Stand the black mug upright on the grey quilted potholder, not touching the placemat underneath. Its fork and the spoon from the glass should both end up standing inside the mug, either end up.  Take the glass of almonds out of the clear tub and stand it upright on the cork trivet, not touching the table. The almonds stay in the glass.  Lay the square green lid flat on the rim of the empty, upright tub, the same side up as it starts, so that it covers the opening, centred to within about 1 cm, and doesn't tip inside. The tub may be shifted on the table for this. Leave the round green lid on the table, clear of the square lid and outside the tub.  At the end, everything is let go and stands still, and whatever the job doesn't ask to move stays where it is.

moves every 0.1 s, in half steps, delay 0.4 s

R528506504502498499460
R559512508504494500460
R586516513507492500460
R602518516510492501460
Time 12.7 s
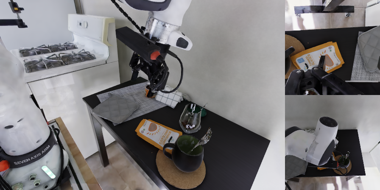C532 R497561354472596506441478577089e413452309

R612520520508490502468
R614520523508490502478
R616520524507490500487
R616520524509490499500
R615520522509490499500
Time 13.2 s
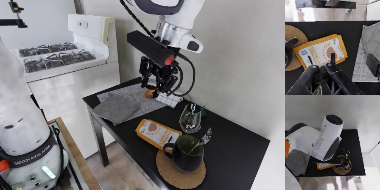C532 R508564355473596509438476574049e421452314

R615518522509490499500
R616518520509490499500
R616518520508490502500
R615518518508490502500
R614518516508488502500
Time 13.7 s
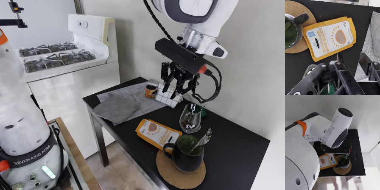C532 R526567358474596512434473570036e436454324

R611518515509488504500
R611516515509488504500
R607516516509490504500
R598514517509490504500
R583512516509492504500
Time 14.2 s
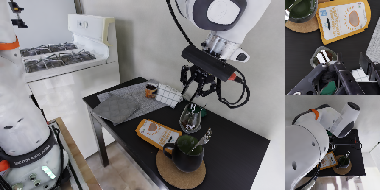C532 R545571361475596515429471564036e451461333

R571508515507492503500
R560504512507494503500
R551502513507494503500
R542500511507494503500
R537498510507496503500
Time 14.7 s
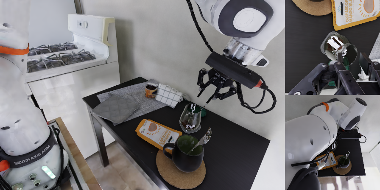C532 R560575362474595518426469560036e464469338

R532498510507496503500
R530498510507496503500
R529498508507496503500
R526498507507496503500
R521496508507498503500
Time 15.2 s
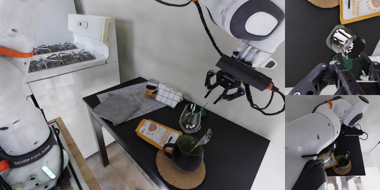C532 R566576363474595518425468558036e470474340

R516494507506498501500
R511494507
R509492506
R507492507
R506494506
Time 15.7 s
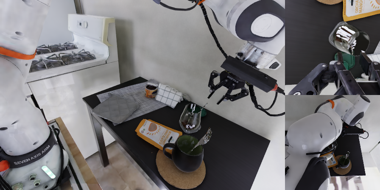C532 R569577364473595519425468557036e472477340

R507496503
R506498501
hold
hold
hold
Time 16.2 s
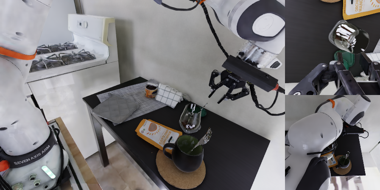C532 R570576365473594520424467556036e473477340

hold
hold
hold
hold
R485522510500494500500
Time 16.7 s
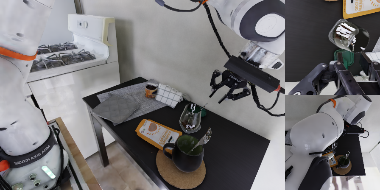C532 R570576365473594521424466556036e474478340

R473538517500490500500
R469544519498490501500
R472552515497492499500
R479550511498496497500
R481546507
R483538503
R485532502
R488526503
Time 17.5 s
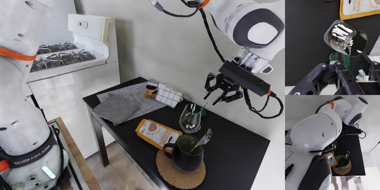C532 R567582368469593520423463552036e474479341

R490524504
R490524504
R490526504
R490526504
R490520504
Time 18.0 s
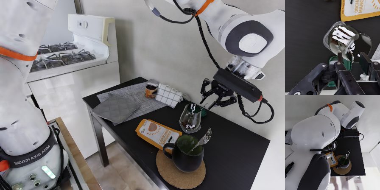C532 R565587369469593519422464551036e474480342

R493514504
R495510503
R497508502
R496508500500500496464
R496508500500500496464
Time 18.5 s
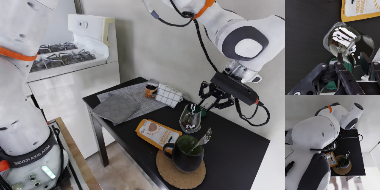C532 R564590369469593519422464551036e474480342

R496506500500500496467
R494502499499500498476
R494496499499500498486
R495492496500500500495
R495492496
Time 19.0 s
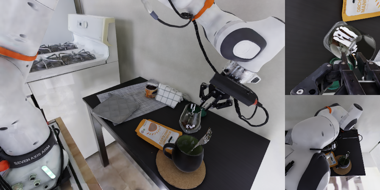C532 R564592370471594519422465551014e474480342

R498494497
R499496498
hold
hold
hold
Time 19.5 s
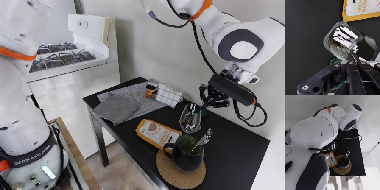C532 R563591369471594519422466552003e474479342

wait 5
R498478501
R498456501
R494422506495500492496
R492396510489500483496
R483380511482500476496
R474376511479502473496
R472380508479504471496
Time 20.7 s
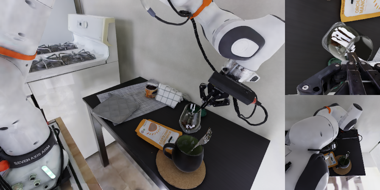C532 R563587370471594520421465551003e471476342

R473386505479504471496
R474390500479504471496
R476390499480504468497
R475414471484516475497
R469436444489526483497
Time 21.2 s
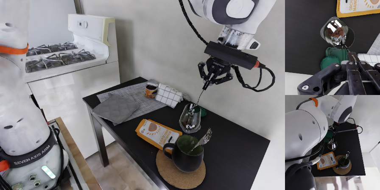C532 R561564374485598509417482552003e458466340

R472458428494530487496
R475472414496534490497
R474478413497536492497
R473478411496538493497
R472476409496538493497
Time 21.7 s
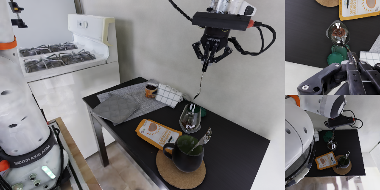C532 R555548369496600501420496560003e445458333

R472474409497540492497
R469474409497540492497
R468476407496542493497
R467478405496542493497
R472482418497538495497
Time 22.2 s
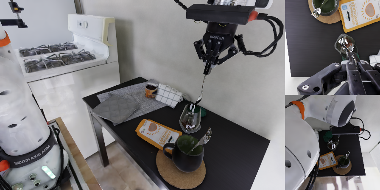C532 R550544353497600501435497576003e437454324

R471486416497542495497
R470488415495548496497
R478492434495538496497
R478506438495536496497
R479516440495536496497
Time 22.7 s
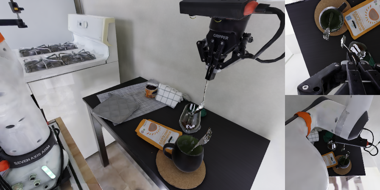C532 R545541336498600502456497590003e429452316

R487516449492530495497
R498526466494520494497
R506532482495512492497
R510534489495506492497
R511532491493504493497
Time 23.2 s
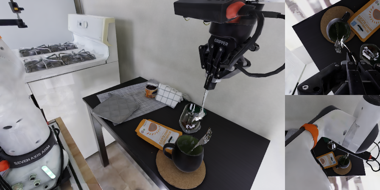C532 R539543325497600502478497597003e424452312

R513526490494504494497
R516522488494504494497
R518520487494504494497
R519520488494504494497
R519520488494504494497
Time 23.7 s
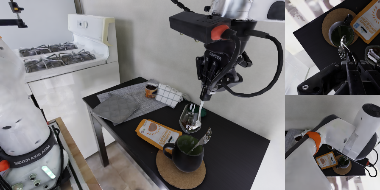C532 R538549324497600503481497598003e424452312

R520518490494504494497
R520512490494504494497
R520506490496504493497
R518502491496504493497
R518500491496504493497
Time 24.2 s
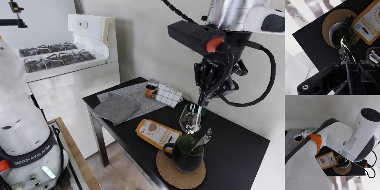C532 R537553323497600502481497598003e424452312

R518498491496502493497
R518498491496502493497
R514500492494502494497
R510500494495502496497
R505502497
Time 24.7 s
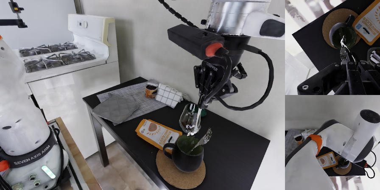C532 R538554323498600502482497598003e425452312

hold
hold
hold
hold
hold
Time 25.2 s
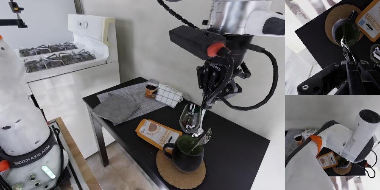C532 R540554322500600501483500599003e425452313

R504528495506500501496
R507556489509500504496
R509582485515500505496
R509596485517498504496
R509598487515498502496
R507588493513498501496
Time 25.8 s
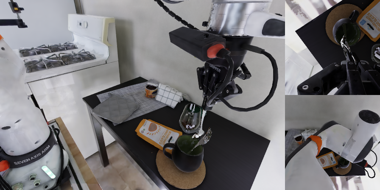C532 R540556321500600501483499599003e427452314

R507568496511496503496
R506554499510496501496
R508542497509498499497
R508536497509498499497
R506530499509498499497
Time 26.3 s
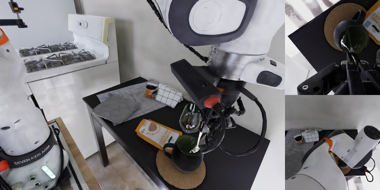C532 R541574319498600507484493598003e435453317

R504524500507498500497
R504520500507498500497
R504518500506498499497
R504518500508498497497
R504518500508498497497
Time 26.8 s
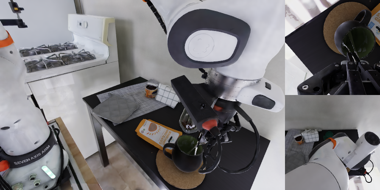C532 R541581318497600509484490598003e440455320

R503512501506498499497
R504506502506498499497
R504502502506498499497
R506500501506498499497
R506498501
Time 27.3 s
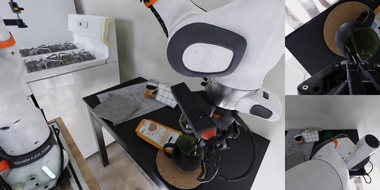C532 R541585317497599511484489598003e442455321

R506498501
R506498501
R506498501
R504498502
R504498502
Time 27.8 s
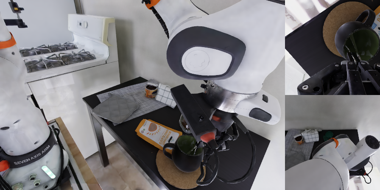C532 R541585317497599512484488598003e443456321

R504498502
R504498502
hold
hold
hold
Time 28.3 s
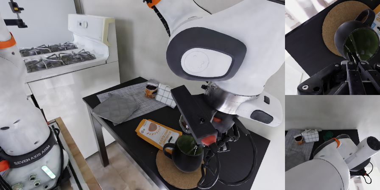C532 R542585317498599513483486598003e443456321

R498500501498500501527
R498500501500500500527
R497500499500500500525
R497500499500500500516
R497500499500500500507
hold
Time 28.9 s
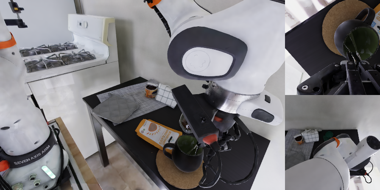C532 R542585318498599513483487598014e443456322

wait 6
R499456491
R500412481
R489408509501490502500
R477418543507480503500
R471446559507478503500
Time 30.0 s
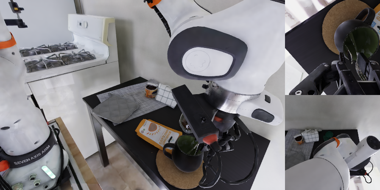C532 R542585318498599513483487598030e442455321

R469484560505474504500
R471512549503472505500
R472526539502472503500
R475528532504476502500
R482526528504482502500
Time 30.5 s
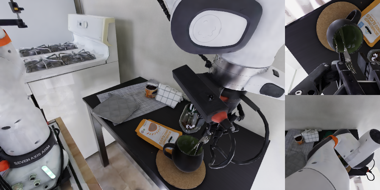C532 R541572324496599516473483595030e436454318

R490520522506486501500
R494518518504490500500
R498520515504490500500
R498520515503490501500
R500522514503490501500
